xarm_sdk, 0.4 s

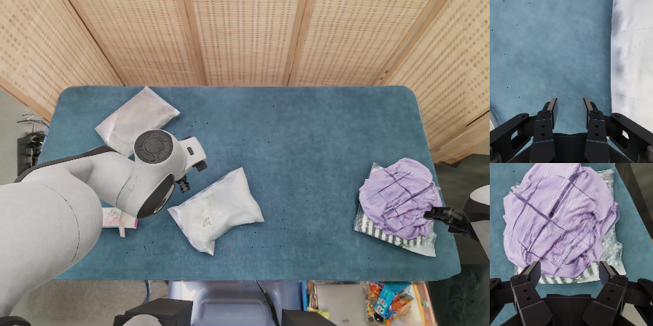R 373 -525 157, 22 13 -97, -35 -91 -20, 70. L 463 205 102, 15 11 -98, -81 -56 -18, 32. Camera 225 -13 873, 36 3 -93, 8 -100 0
right.set_servo_cartesian([373.5, -524.9, 156.7, -168.1, -8.7, -23.1])
right.set_gripper_position(704)
left.set_servo_cartesian([462.6, 205.0, 102.3, -169.6, 0.2, -55.2])
left.set_gripper_position(320)

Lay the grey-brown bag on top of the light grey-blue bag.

right.set_servo_cartesian([365.0, -521.2, 180.7, -167.2, -8.3, -23.9])
right.set_gripper_position(848)
left.set_servo_cartesian([518.0, 245.0, 105.0, -171.5, 0.5, -62.9])
left.set_gripper_position(319)
